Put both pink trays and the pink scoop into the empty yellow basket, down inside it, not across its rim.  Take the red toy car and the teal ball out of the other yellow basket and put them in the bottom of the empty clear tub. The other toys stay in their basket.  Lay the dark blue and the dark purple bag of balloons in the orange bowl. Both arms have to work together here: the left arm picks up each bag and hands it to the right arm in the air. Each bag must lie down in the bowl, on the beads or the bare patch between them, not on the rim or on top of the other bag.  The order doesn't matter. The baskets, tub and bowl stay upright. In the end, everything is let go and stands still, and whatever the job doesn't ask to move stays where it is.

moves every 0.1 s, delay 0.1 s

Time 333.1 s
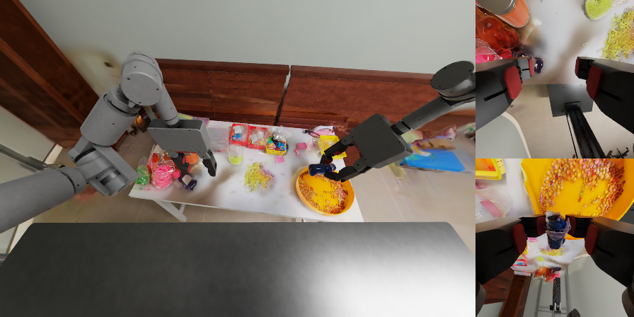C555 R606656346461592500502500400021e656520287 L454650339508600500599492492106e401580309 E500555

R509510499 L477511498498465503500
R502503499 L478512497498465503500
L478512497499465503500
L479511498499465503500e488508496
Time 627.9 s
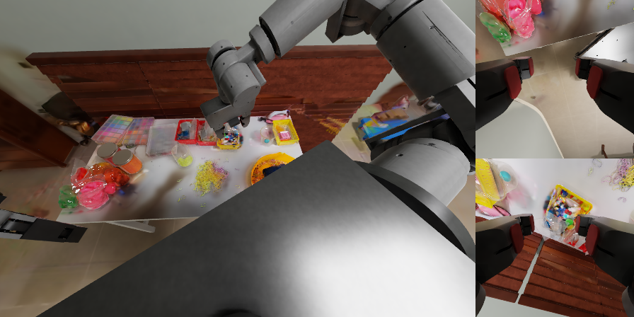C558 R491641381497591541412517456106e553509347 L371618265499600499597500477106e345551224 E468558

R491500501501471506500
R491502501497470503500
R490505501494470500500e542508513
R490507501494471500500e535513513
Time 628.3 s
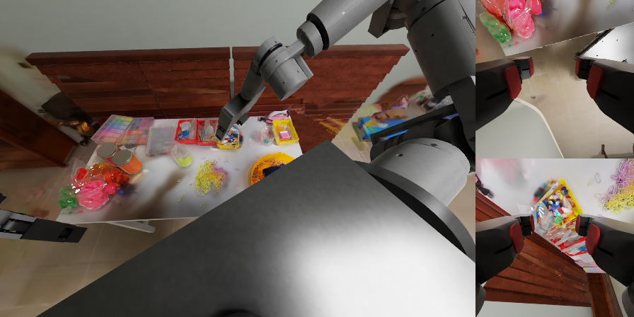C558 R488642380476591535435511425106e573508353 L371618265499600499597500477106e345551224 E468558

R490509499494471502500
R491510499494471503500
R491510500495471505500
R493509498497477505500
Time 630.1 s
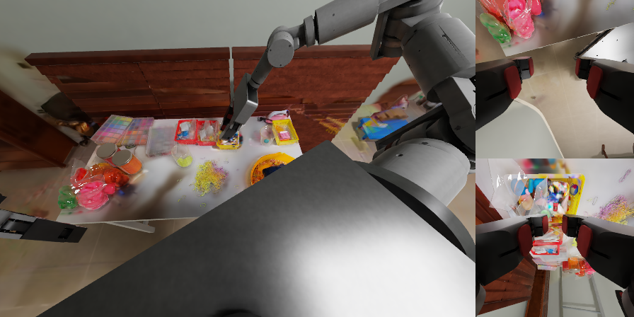C558 R480650381456590501499500400045e589522362 L371618265499600499597500477106e345551224 E468558

R500511500500500500492
R500514499500500500528e492500500
R500516500500500500494e491500500
R500513500
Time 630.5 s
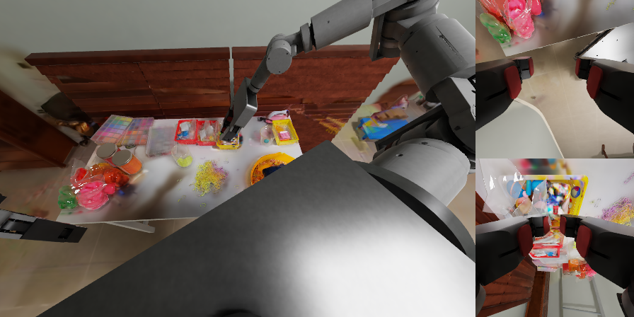C558 R480655381456590501499500400021e587523363 L371618265499600499597500477106e345551224 E468558

R500510500500500500526
R500505500
hold
R500500500500500500520
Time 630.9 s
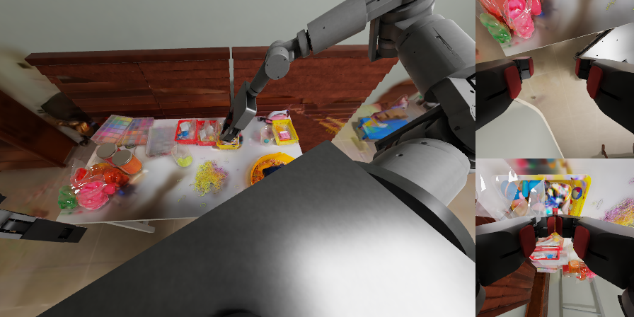C558 R479658381456590501499500400025e585523363 L371618265499600499597500477106e345551224 E468558

R500500500500500500495
hold
R500500500500500500521
hold
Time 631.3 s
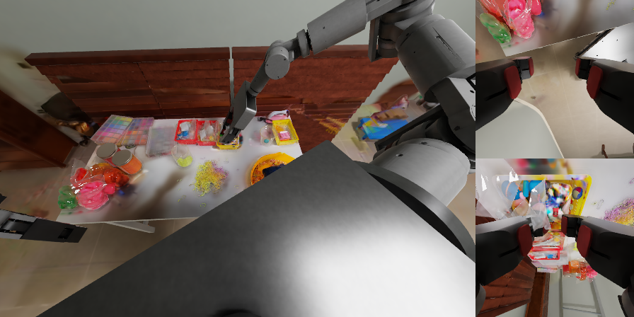C558 R479658381456590501499500400039e585523363 L371618265499600499597500477106e345551224 E468558

hold
R500500500500500500520
hold
hold
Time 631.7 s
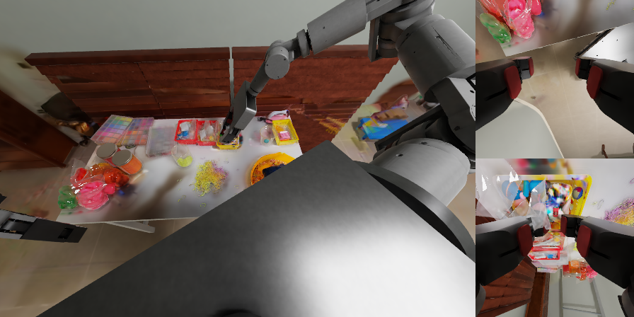C558 R479658381456590501499500400025e585523363 L371618265499600499597500477106e345551224 E468558

R500499500500500500515
R500500500500500500509
hold
R500499500500500500510
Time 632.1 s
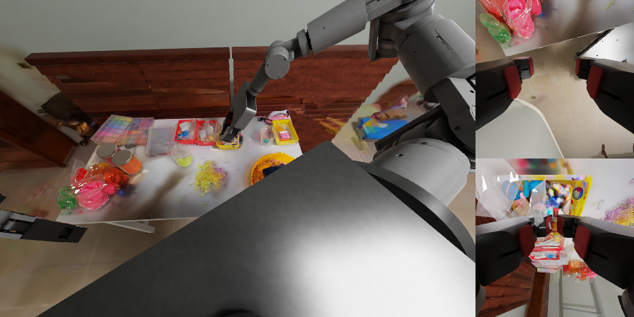C558 R480658381456590501499500400022e585523363 L371618265499600499597500477106e345551224 E468558

R500500500500500500511
hold
R500499500500500500507
R500499500500500500524
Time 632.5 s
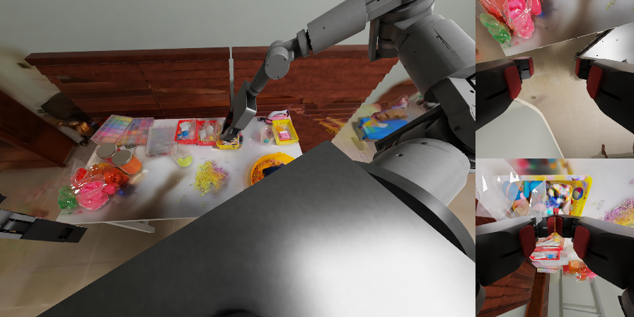C558 R480658381456590501499500400025e585523363 L371618265499600499597500477106e345551224 E468558

hold
hold
R500500500500500500526
hold
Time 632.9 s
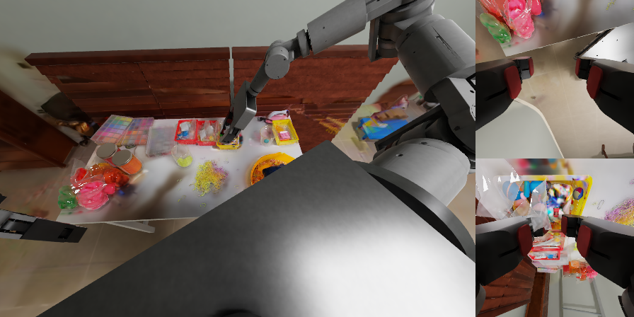C558 R480658381456590501499500400037e585523363 L371618265499600499597500477106e345551224 E468558

hold
R500500500500500500518
hold
hold
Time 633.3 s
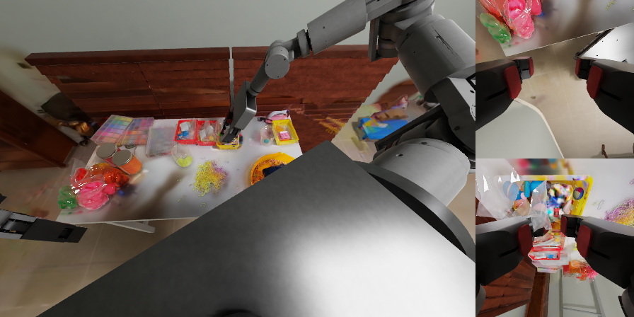C558 R480658382456590501499501400024e585523363 L371618265499600499597500477106e345551224 E468558

R500500500500500500518
R500500500500500500495
hold
R500500500500500500515
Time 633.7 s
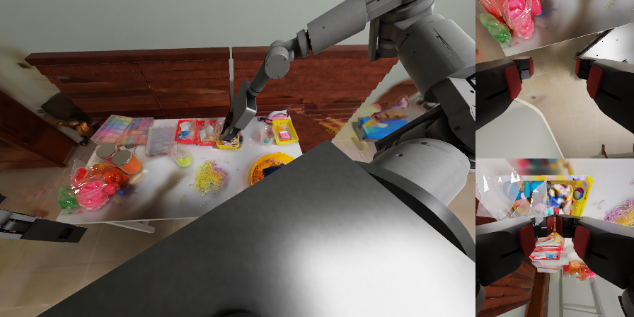C558 R480658382456590501499501400023e585523363 L371618265499600499597500477106e345551224 E468558

R500500500500500500510
hold
R500499500500500500510
R500499500500500500512
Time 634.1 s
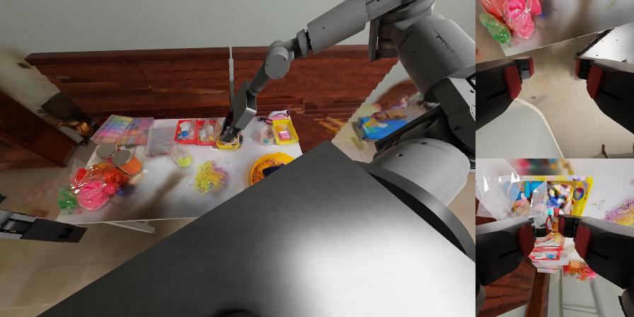C558 R480658382456590501499501400031e585523363 L371618265499600499597500477106e345551224 E468558

hold
R500500500500500500506
R500500500500500500524
hold
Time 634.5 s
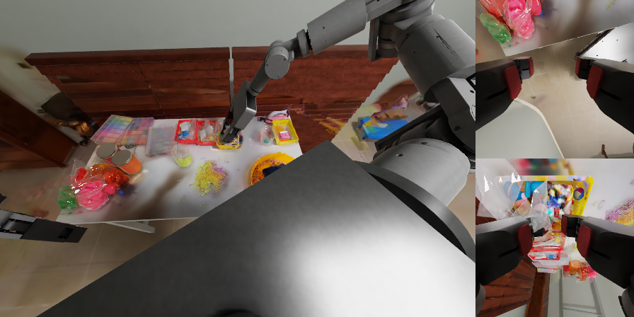C558 R480658382456590501499501400036e585523363 L371618265499600499597500477106e345551224 E468558

hold
R500500500500500500520
hold
hold
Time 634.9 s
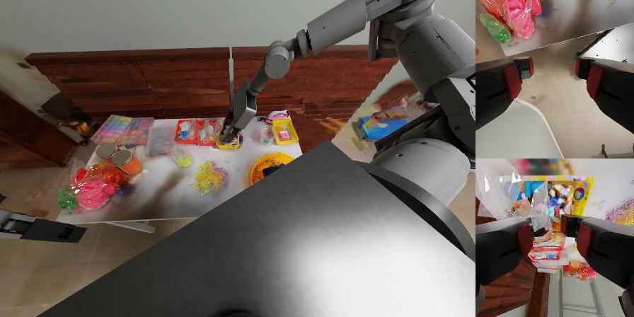C558 R480658382456590501499501400025e585523363 L371618265499600499597500477106e345551224 E468558

R500500500500500500515
hold
hold
R501500500500500500519
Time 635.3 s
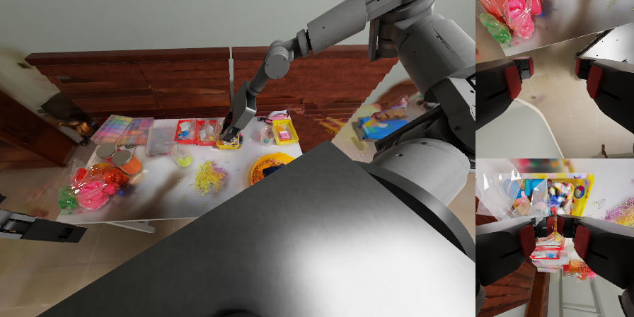C558 R479657382455589501499501400025e585523363 L371618265499600499597500477106e345551224 E468558

hold
R500500500500500500512
hold
hold
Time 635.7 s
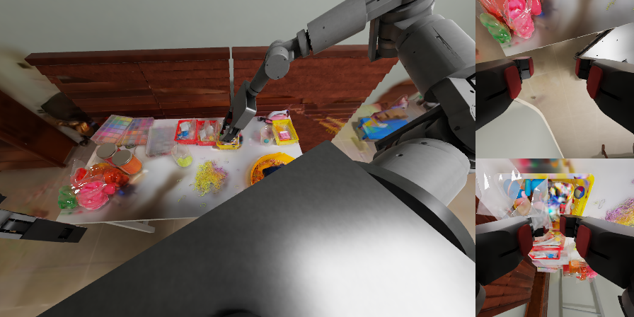C558 R479658382455590501499501400023e585523363 L371618265499600499597500477106e345551224 E468558

R500500500500500500517
hold
hold
R500499500500500500514
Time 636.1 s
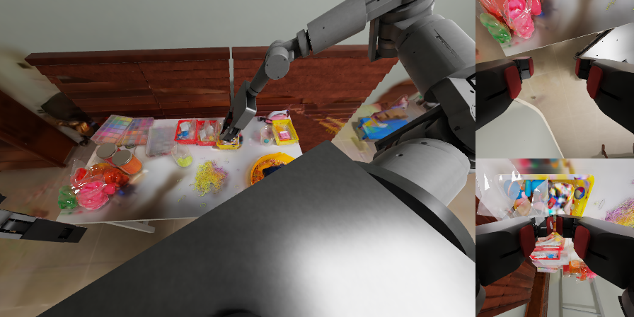C558 R479658382456590501499501400023e585523363 L371618265499600499597500477106e345551224 E468558

R500499501500500500509
R500500500
R500500500500500500509
R500500500500500500513
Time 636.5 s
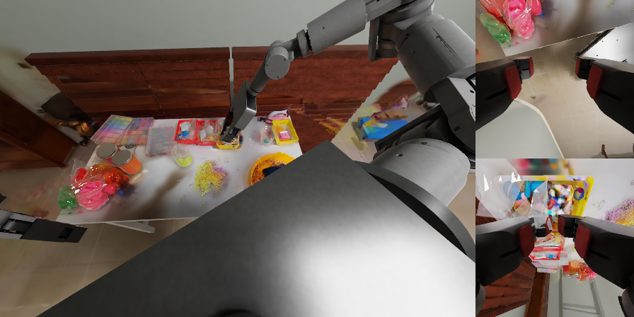C558 R480658382456590501499501400031e585523363 L371618265499600499597500477106e345551224 E468558

hold
R500500500500500500506
R500500500500500500519
hold
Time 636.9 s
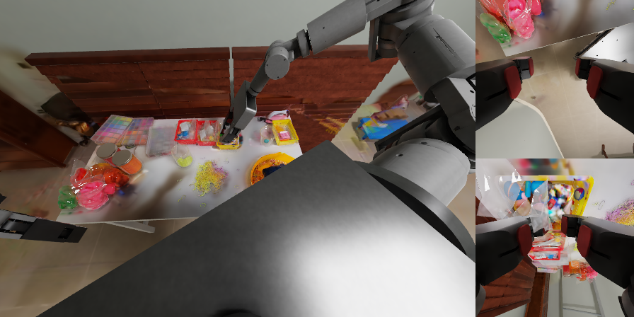C558 R480658382456590501499501400035e585523363 L371618265499600499597500477106e345551224 E468558

hold
R500499500500500500519
hold
hold
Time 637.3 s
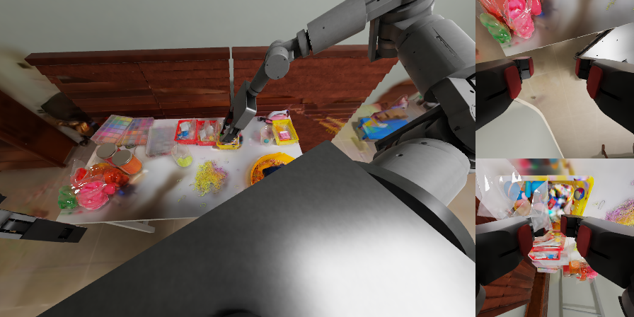C558 R480658382456590501499501400023e585523363 L371618265499600499597500477106e345551224 E468558

R500500500500500500517
hold
hold
R500500500500500500514
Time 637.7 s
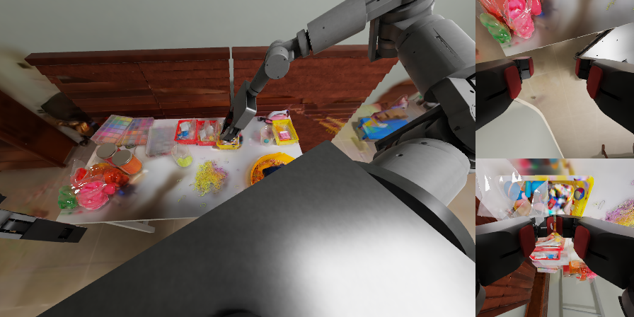C558 R480658382456590501499501400023e585523363 L371618265499600499597500477106e345551224 E468558

R500501500500500500510
hold
R500500500500500500507
R500500500500500500523
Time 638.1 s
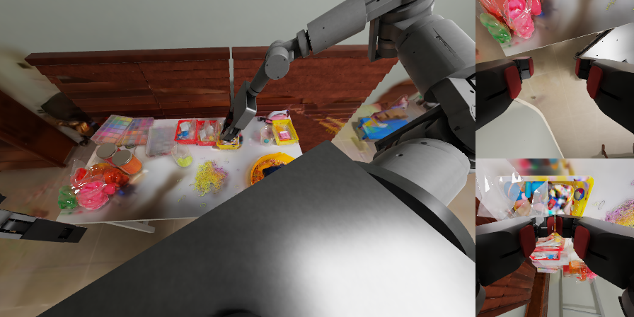C558 R480658382456590501499501400026e585523363 L371618265499600499597500477106e345551224 E468558

hold
hold
R500500500500500500518
hold
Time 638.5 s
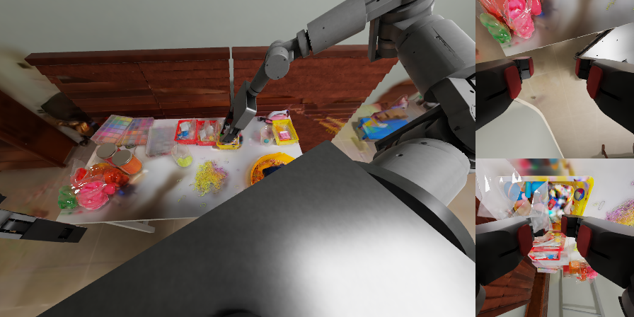C558 R480658382456590501499501400038e585523363 L371618265499600499597500477106e345551224 E468558

hold
R500500500500500500513
R500500500500500500509
hold
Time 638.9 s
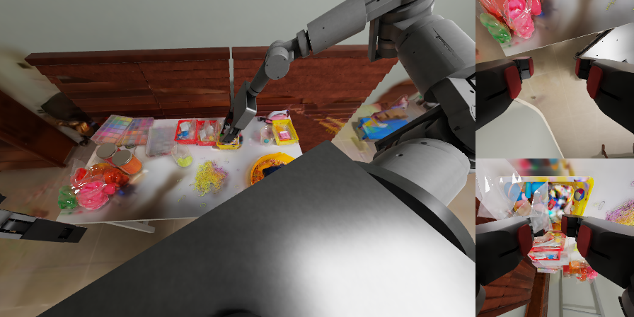C558 R480658382456590501499501400030e585523363 L371618265499600499597500477106e345551224 E468558

R500500500500500500509
R500500500500500500509
hold
R500500500500500500510
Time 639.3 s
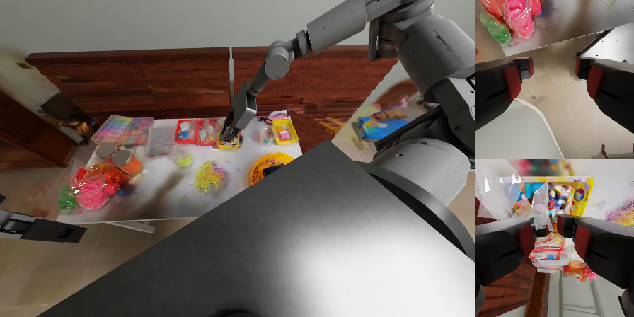C558 R480658382456590501499501400021e585523363 L371618265499600499597500477106e345551224 E468558

R500500500500500500513
hold
R500500500500500500508
R500500500500500500515
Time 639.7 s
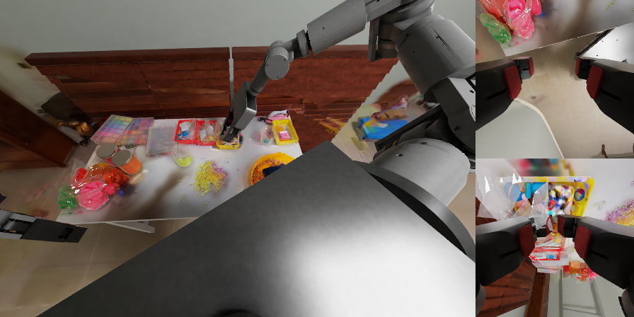C558 R480658382456590501499501400030e585523363 L371618265499600499597500477106e345551224 E468558

hold
R500499500500500500507
R500499500500500500518
hold
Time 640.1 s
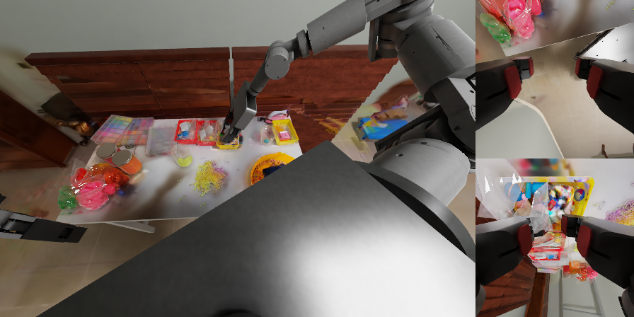C558 R480658382456590501499501400035e585523363 L371618265499600499597500477106e345551224 E468558

R500500500500500500505
R500500500500500500526
hold
hold
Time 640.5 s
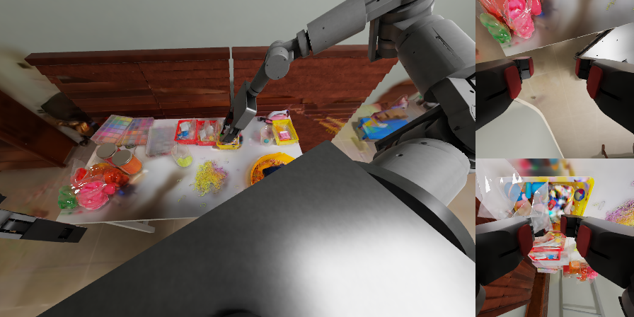C558 R480658382456590501499501400023e585523363 L371618265499600499597500477106e345551224 E468558

R500500500500500500517
hold
hold
R500500500500500500518
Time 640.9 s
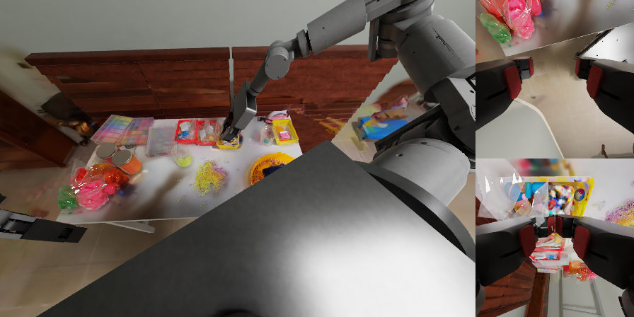C558 R480658382456590501499501400025e585523363 L371618265499600499597500477106e345551224 E468558

hold
hold
R500500500500500500514
R500500500500500500506
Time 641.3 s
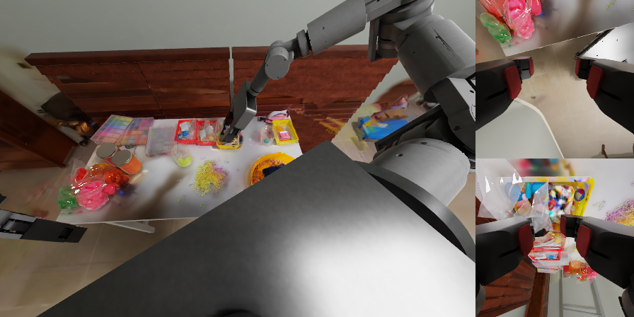C558 R480658382456590501499501400036e585523363 L371618265499600499597500477106e345551224 E468558

hold
R500499500500500500508
R500500500500500500516
hold
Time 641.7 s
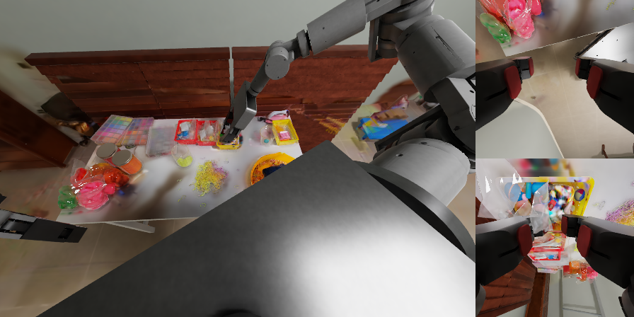C558 R480658382456590501499501400033e585523363 L371618265499600499597500477106e345551224 E468558

R500500500500500500507
R500499500500500500515
hold
R500500500500500500506
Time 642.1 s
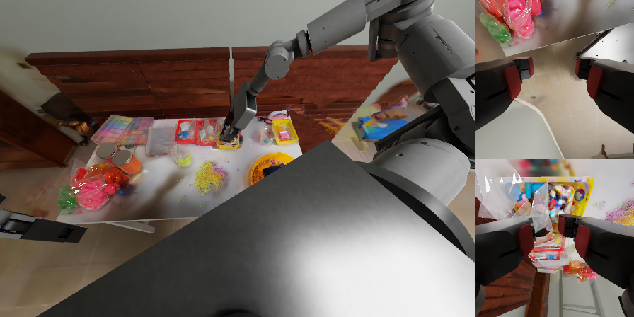C558 R480658382456590501499501400023e585523363 L371618265499600499597500477106e345551224 E468558

R500500500500500500517
hold
R500500500500500500505
R500500500500500500524
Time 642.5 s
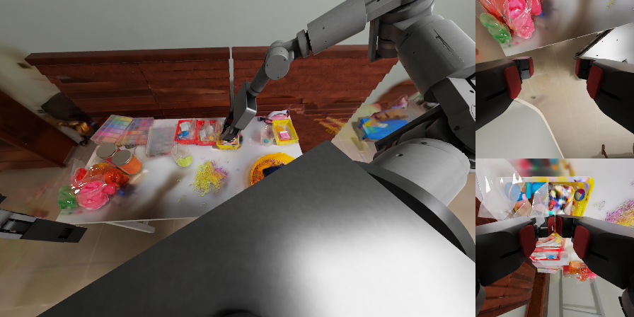C558 R480658382456590501499501400025e585523363 L371618265499600499597500477106e345551224 E468558

hold
R500500500500500500505
R500500500500500500527
hold
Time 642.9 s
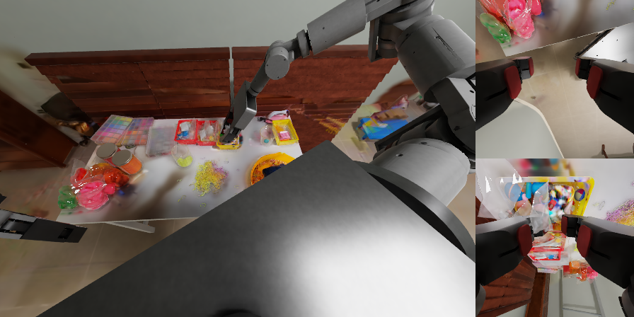C558 R480658382456590501499501400036e585523363 L371618265499600499597500477106e345551224 E468558

hold
R500500500500500500520
hold
hold
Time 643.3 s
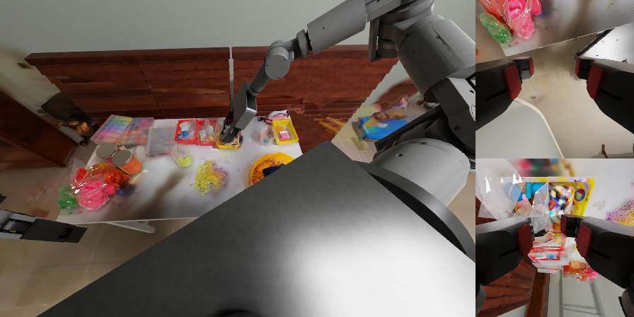C558 R480658382456590501499501400023e585523363 L371618265499600499597500477106e345551224 E468558

R500500500500500500518
hold
hold
R500499500500500500514
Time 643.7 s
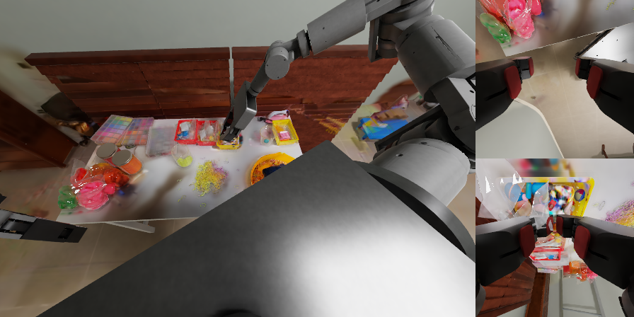C558 R480658382456590501499501400025e585523363 L371618265499600499597500477106e345551224 E468558

R500499500500500500509
hold
R500500500500500500511
R500500500500500500508
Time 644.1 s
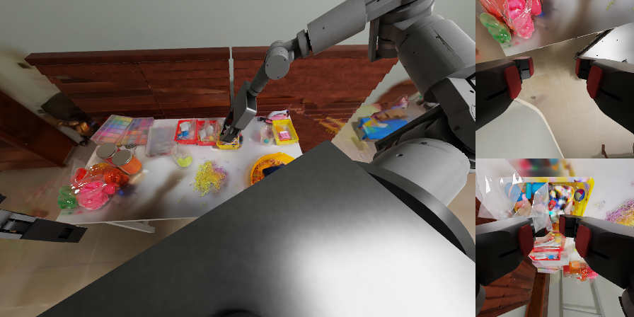C558 R480658382456590501499501400033e585523363 L371618265499600499597500477106e345551224 E468558

hold
R500500500500500500510
R500500500500500500513
hold
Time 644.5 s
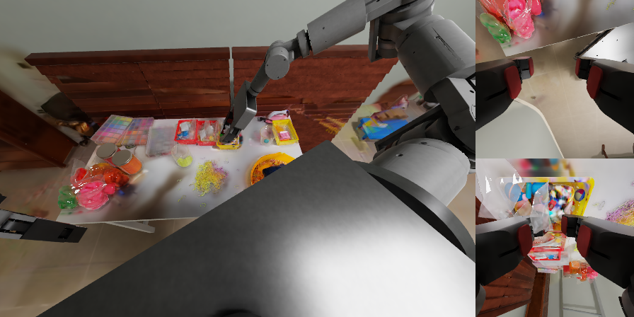C558 R480658382456590501499501400032e585523363 L371618265499600499597500477106e345551224 E468558

R500500500500500500508
R500500500500500500518
hold
hold
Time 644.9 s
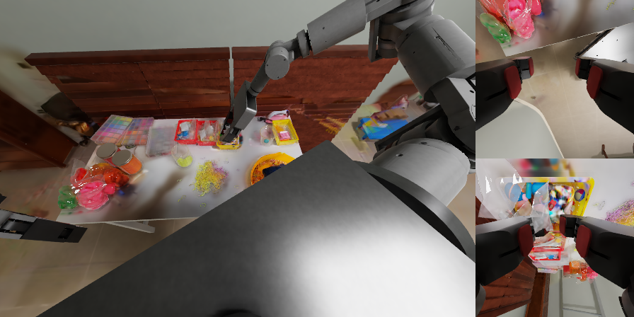C558 R480658382456590501499501400021e585523363 L371618265499600499597500477106e345551224 E468558

R500500500500500500525
hold
hold
R500499500500500500521
